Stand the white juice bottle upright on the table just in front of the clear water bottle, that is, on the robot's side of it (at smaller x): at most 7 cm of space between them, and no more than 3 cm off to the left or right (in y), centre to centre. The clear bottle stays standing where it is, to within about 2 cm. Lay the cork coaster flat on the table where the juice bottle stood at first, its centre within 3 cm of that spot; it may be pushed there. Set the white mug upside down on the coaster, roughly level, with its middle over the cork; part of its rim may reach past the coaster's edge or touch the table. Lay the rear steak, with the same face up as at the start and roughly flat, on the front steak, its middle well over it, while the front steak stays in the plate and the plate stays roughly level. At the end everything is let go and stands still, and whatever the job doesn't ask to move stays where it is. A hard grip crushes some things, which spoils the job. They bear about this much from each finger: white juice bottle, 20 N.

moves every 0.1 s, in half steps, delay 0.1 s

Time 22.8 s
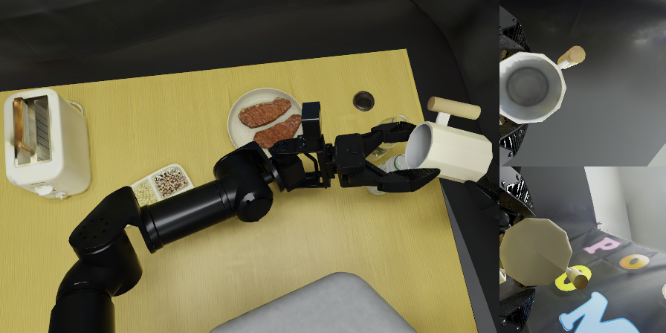C574 R586658300417456533513543589093e620670198 L582656301595468502488457410081e447663256

R498496502
R500498502500498500460
R500498500500498500460
R498498500500500500460
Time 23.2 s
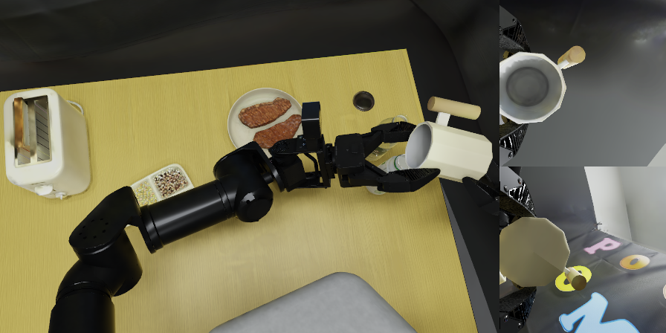C574 R585657301416456533512543589084e621670198 L582656301595468502488457410081e447663256

R498500500500500500460
R500500500500500500460
R500500500500500500460
hold
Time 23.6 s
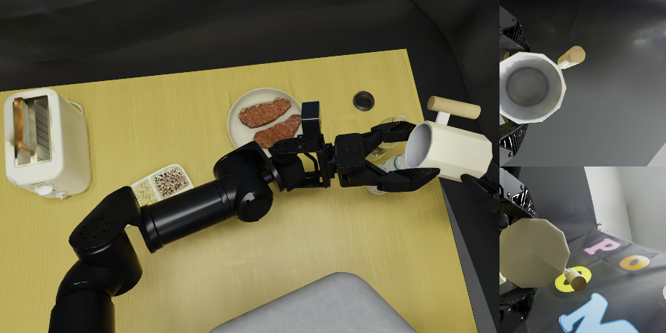C574 R585657301416456533512543589080e621670198 L582656301595468502488457410081e447663256

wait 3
L500500500500500500514
L500500500500500500512
L500500500500500500510
L500500500500500500506
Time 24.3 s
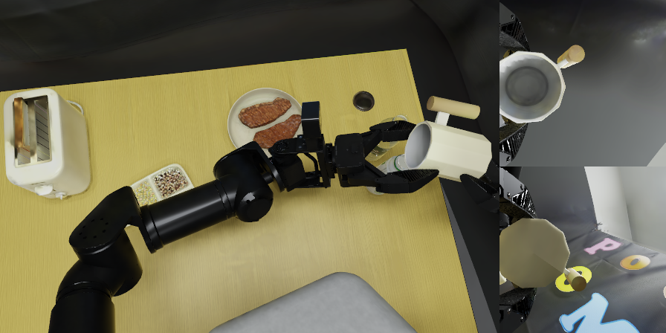C574 R585657301416456533512543589080e621670198 L582656301595468502488457410088e447663256

hold
hold
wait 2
L493492505
L486484510
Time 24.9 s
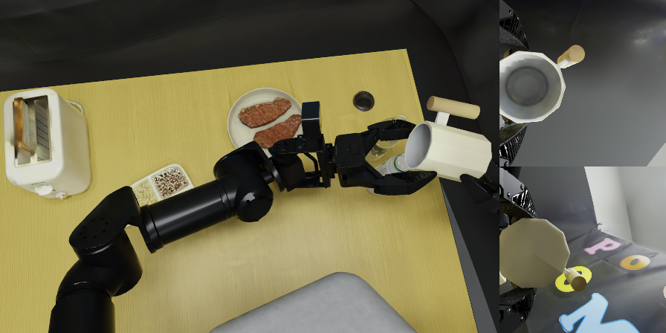C574 R585657301416456533512543589080e621670198 L582656301595468502488457410092e447663256

L479480517
L479480517
L479480515
L479480515
